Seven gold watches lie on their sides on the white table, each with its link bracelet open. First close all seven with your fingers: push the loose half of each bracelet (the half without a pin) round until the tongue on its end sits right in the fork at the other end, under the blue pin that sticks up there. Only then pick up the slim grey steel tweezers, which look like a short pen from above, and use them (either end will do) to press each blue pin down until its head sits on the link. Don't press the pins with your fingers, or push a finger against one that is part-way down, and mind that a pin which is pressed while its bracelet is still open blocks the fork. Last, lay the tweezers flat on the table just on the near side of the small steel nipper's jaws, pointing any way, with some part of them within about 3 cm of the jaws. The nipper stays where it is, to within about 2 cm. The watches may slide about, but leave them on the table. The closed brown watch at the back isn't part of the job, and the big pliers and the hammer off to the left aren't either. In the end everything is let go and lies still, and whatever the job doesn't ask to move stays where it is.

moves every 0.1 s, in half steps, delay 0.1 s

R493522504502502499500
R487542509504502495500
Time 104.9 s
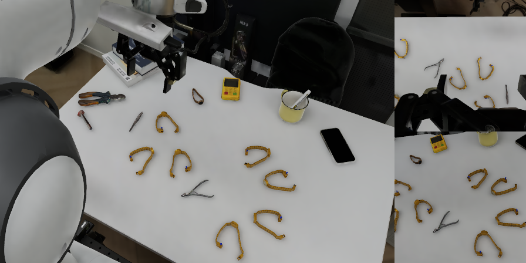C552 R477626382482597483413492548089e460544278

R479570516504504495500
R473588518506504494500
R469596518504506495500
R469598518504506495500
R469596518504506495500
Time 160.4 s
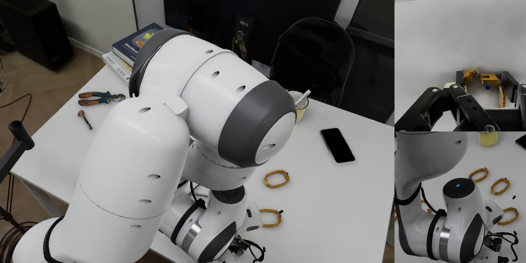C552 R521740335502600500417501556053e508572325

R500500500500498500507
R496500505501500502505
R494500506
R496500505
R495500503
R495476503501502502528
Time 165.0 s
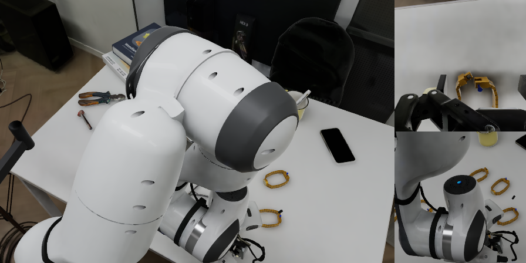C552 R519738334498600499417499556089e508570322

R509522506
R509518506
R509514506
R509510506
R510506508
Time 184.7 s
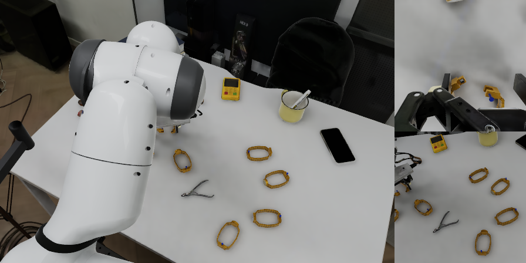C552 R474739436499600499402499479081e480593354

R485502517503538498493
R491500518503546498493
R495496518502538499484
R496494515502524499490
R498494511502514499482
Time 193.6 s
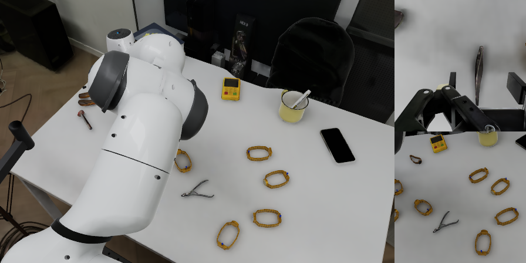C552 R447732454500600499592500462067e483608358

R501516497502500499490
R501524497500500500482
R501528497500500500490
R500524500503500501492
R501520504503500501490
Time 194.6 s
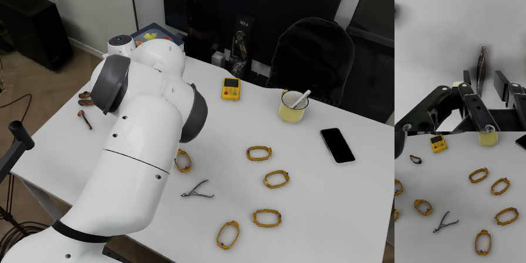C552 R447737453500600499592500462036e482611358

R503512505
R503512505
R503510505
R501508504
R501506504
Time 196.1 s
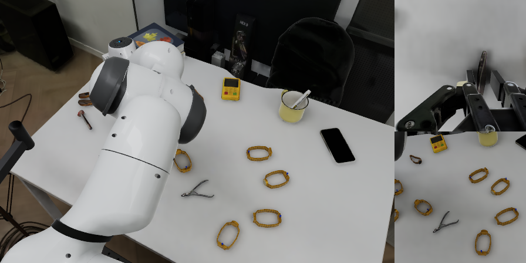C552 R448739454500600500592500461025e482612359

R498508497498500501478
R498508497498500501481
R498502494498500501490
R498502494498500501491
R498502494498500501491
R498502494
R498502494
R498502494
R498502494
R498502494
R498502494
R498502494
R498502494
R498478494
R498454494
R498440494
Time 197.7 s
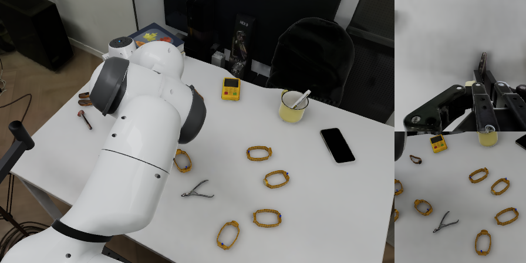C552 R447739455500600501592500461010e482611358

R503426493
R506410487497516499491
R506402477497532499491
R506412465496544498491
R508428454496550498491
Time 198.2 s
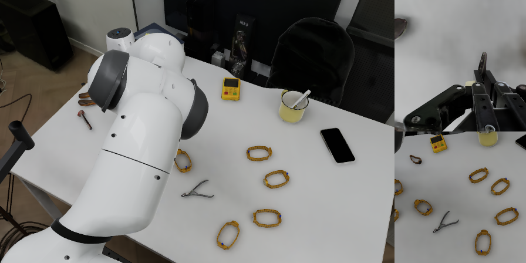C552 R446730455498600501588502453010e483606357

R509448448494552499491
R511464447496554498491
R513472451497554499491
R511474455499554498491
R510474457502554499491
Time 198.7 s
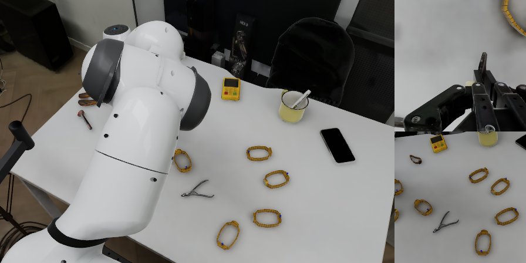C552 R446726448498600498568500426010e483598355

R511472459502554499491
R511470459502554499491
R511470459502556499491
R510470460502556499491
R510470460503554498491
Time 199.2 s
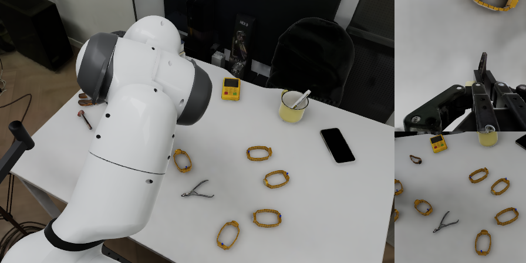C552 R445726441496600497538499408010e483593352

R510470460503554498491
R508470461503554498491
R508468461502554496491
R506468462502554496491
R506468462503554498491
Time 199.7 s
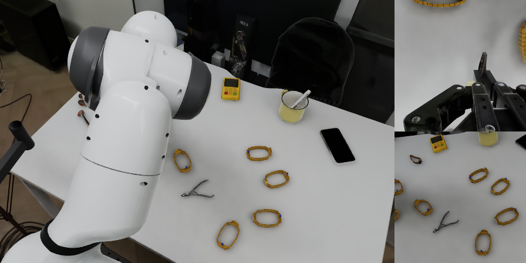C552 R446726434494600498505498400010e482587350

R505468463503554498491
R506470462503554498491
R507470464505554497491
R506470465505554497491
R505468463505554497491
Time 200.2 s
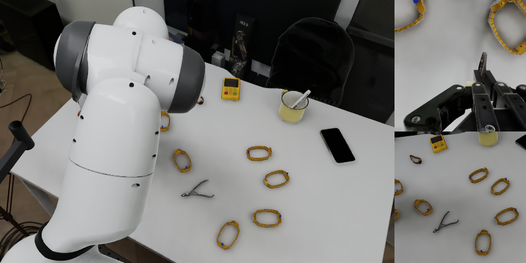C552 R445726427493600500470498405010e480582347

R505468463503554498491
R505468463503554498491
R505468463505554497491
R505468463505554497491
R504472466505554497491
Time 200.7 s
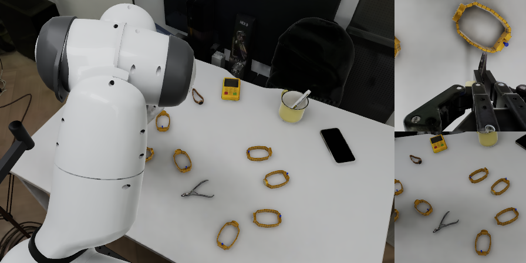C552 R445726420494600502439498421010e476577345

R503474469505554497491
R503480476505554497491
R502484482506548498491
R501484490504538499491
R501486494504534499491
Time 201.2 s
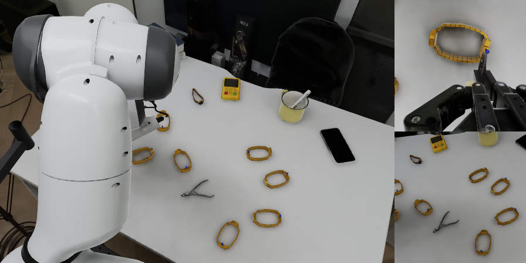C552 R445727415495600505417499445010e470574344

R502488499504532499491
R503490501505534497491
R498490501503526498491
R497486502503516498491
R496484505504508499491
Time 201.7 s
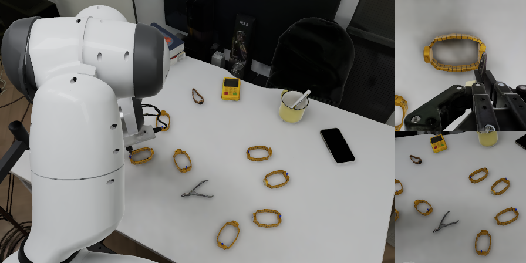C552 R446729414497600506407499462010e467574344

R499482506
R499482506
R499482506
R498482504
R498484501
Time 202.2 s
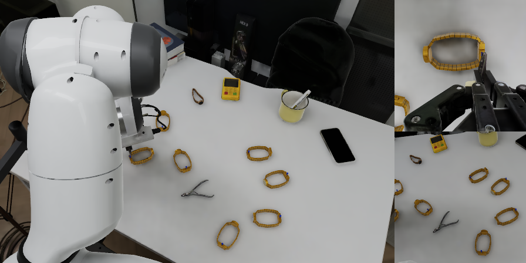C552 R445729414497600507406499465010e466574344

R501488497
R502494496
hold
hold
hold
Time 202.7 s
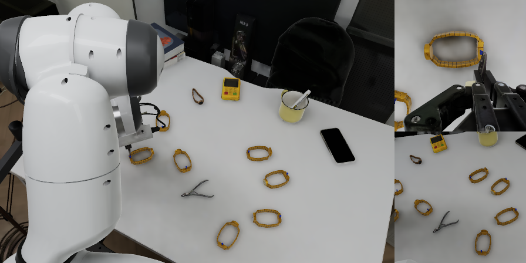C552 R445727414497600508406500465010e465573342

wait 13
R498510501
R494520499
R494524499
R497524499
R499520503
R502516506
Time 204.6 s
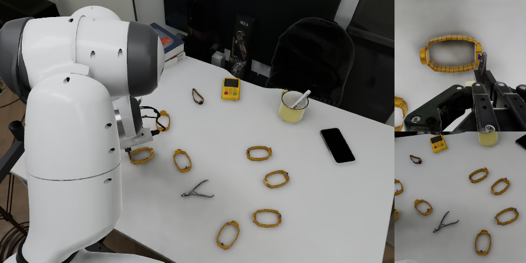C552 R445729413497600508406499465010e465574344

R501514509
R501514509
R500514507
R500516507
R500518507
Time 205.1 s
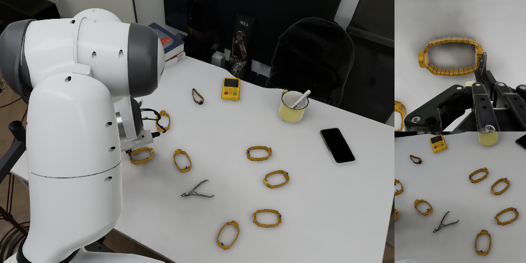C552 R445731413496600507406499465010e465575345

R500520507
R501518509
R501518509
R501514509
R500510507
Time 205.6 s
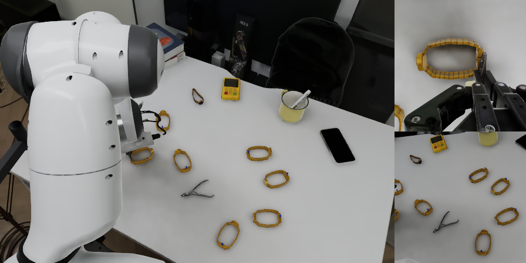C552 R445733413496600507406499465010e465577346

R500508507
R500506507
R500506507
R500506507
R501506504
R501504504
hold
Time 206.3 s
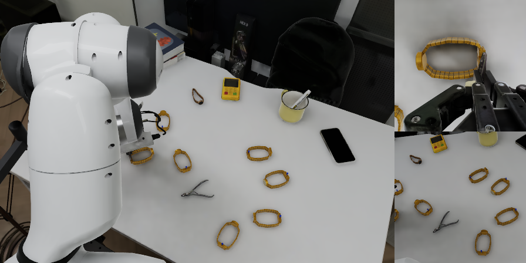C552 R445734414497600508407500464010e464578346

hold
hold
hold
R502480499
R502458499
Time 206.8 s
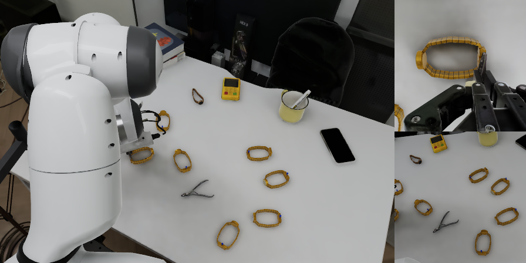C552 R445734414497600508407500464010e464578346

R513446513498512501491
R527436523497524499491
R545442539497534499491
R555452550497536502491
R550466543497530502491
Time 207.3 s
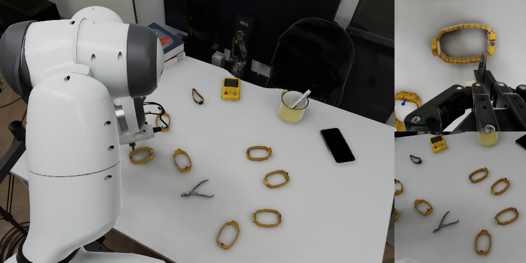C552 R449729420499600510403501475010e465576345

R553478547495530503491
R553488551495532503491
R545494547495530503491
R547500553495530503491
R548502557496532505491
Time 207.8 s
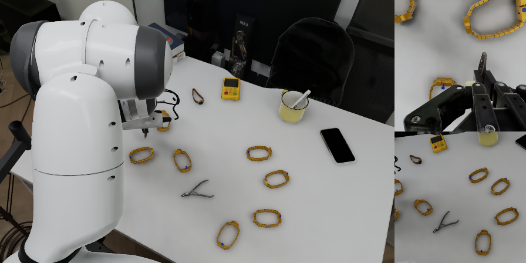C552 R460725431501600510400502493010e468577346

R541502552496528505491
R539504548496530505491
R533504543496528505491
R527504537496526505491
R519504528496522505491
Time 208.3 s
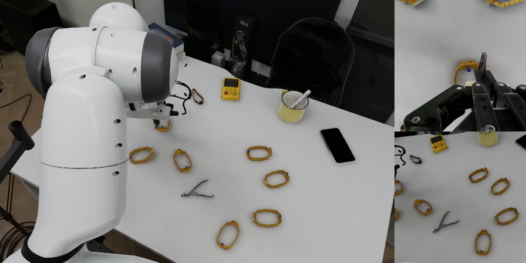C552 R468725441503599510401502510010e469582349

R514506522496522505491
R511506517496522505491
R509506513496522505491
R508504512496522505491
R502502506496516505491
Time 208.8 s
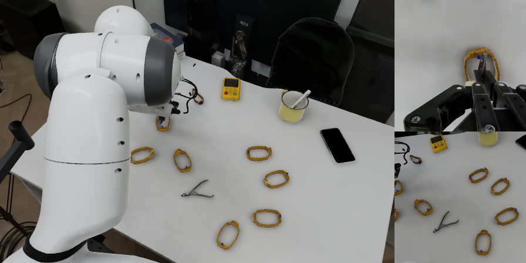C552 R472727446504599510403501523010e470586351

R501504504495510503491
R499508503495506503491
R499510503495504503491
R497508499496504505491
R498504497496504505491
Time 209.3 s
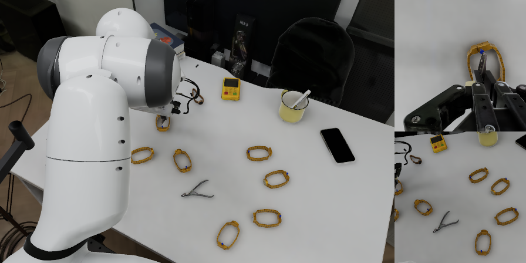C552 R474728448504599510404501527010e470588352

R497500495496504505491
R496496493496504505491
R494496494496502505491
R496496493
R495496496
